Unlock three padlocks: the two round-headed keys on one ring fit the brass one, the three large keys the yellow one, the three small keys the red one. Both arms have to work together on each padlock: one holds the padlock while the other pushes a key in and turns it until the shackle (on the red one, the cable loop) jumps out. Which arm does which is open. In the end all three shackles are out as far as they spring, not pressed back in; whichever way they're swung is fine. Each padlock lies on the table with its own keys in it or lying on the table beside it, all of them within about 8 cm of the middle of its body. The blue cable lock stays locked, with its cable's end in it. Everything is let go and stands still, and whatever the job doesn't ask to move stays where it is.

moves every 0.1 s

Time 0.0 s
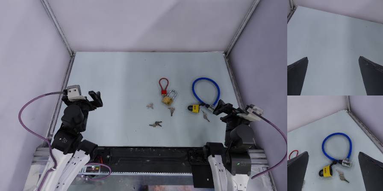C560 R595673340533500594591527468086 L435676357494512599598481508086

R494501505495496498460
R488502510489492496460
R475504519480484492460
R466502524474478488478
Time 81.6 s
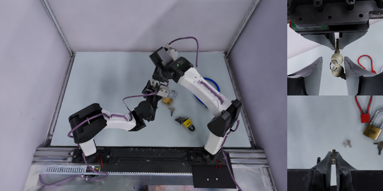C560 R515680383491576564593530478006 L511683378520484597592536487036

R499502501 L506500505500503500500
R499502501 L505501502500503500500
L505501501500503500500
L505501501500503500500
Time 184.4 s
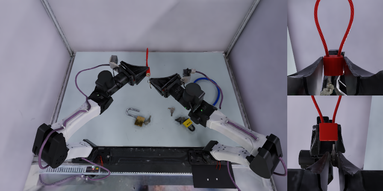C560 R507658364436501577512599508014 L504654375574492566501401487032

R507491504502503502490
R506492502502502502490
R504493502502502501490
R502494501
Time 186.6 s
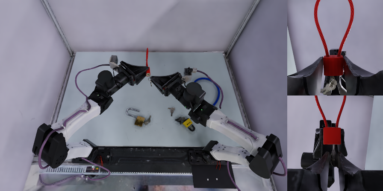C560 R508656365438499578511599510014 L504654375574492566501401487032

R499497499
R499498499
R499498499
R499498499
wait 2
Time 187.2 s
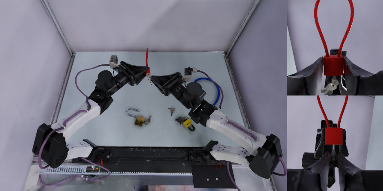C560 R508656365438498578510599511014 L504654375574492566501401487032

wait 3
R497501499
R496501499
R496502499
R498501499
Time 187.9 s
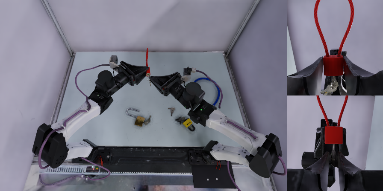C560 R507656365437498578510599511014 L504654375574492566501401487032

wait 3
R500500503
R500500506
R499500506
R498500506
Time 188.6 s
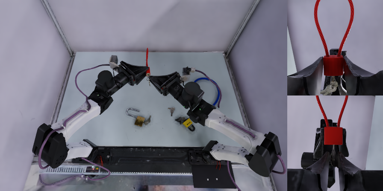C560 R506656365437498578510599511014 L504654375574492566501401487032

R499499505
R499499504
R501499505
R502499505
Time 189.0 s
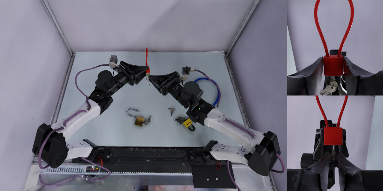C560 R506656366437498578510599511014 L503654375573492567501401487032

R502499505
R501499504 L501500498
R501499504 L501500498
R501499503 L501500498
R501499503
R501499503
R501500502
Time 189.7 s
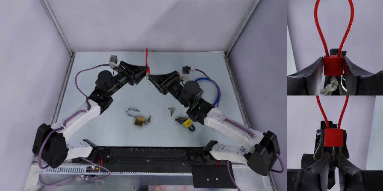C560 R506656366437498578510599511014 L503654375573492567501401487032

hold
hold
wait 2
R500500503
R500499505
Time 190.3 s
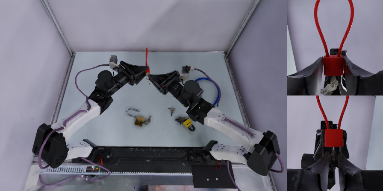C560 R506656367437498577510599511014 L503654375573492567501401487033

R499499507
R500499508
R500499509 L502500498
R501499510 L503500497
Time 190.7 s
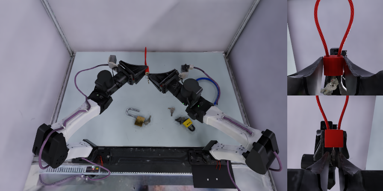C560 R505656368436498577510599511014 L502654376572492569501401487033

R501499508 L503500497
R502499507 L504500495
R502499506500503501490 L505500495500503501490
R502499505500503500490 L504500495500503501490
R502499505500503500490 L504500495500503501490
R502499505500503500490 L504500495500503500490
R502499505500503500490 L504500495500503501490
R503499504 L504501496500503501490
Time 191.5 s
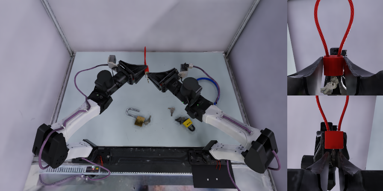C560 R505655369436498577510599511014 L502654377572492569501401487033

R502500504 L504501496
R503500504 L504501496
R503500503 L504501496
R503500503 L504501496
R502500503 L503501496
R502500503 L503501496
R502500502 L503501497
R502500502 L503501497
R502500502 L503500497
R502500502 L502500497
R502500502 L502500498
R502500502 L502501497
R502500502 L502500498
R502500502 L502501498
R502500502 L502500498
R502500502 L502500498
R502500502 L502500498
R502500502 L502500498
R502500502 L502500498
R501500502 L502500499
R501500502 L501500499
R501500501
hold
R501500502
hold
R501500501
hold
R501500501499501505490 L501500499500501497490
R501501502498500509490 L501500499501502494490
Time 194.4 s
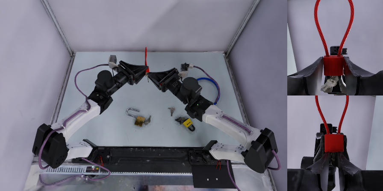C560 R505655369436498577510599511014 L503654376573491568501401486033

R501501501497499517490 L501500499502502489490
R501504502495498522490 L501503499502503485490
R501508502493497526490 L502507500501504484490
R501506502493497528490 L502505500502504482490
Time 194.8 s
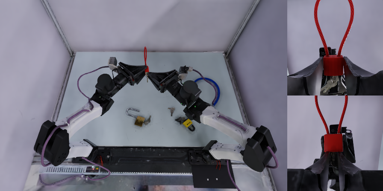C560 R505656370437490577494599508014 L502654376572482567490402484033

R501502501494496529490 L502500498503504482490
R501500498494496529490 L502498496504504481490
R501500497494495527490 L502498495505504483490
R501501496494495524490 L502499494504504484490
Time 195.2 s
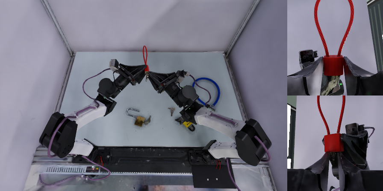C560 R505656371439478576471596505014 L502654378569469565474405482033

R501501496494496520490 L502500493504503487490
R501502495495496517490 L502501493503503490490
R502503496495497512490 L502503493502502493490
R502506497495498507490 L502506494501502496490
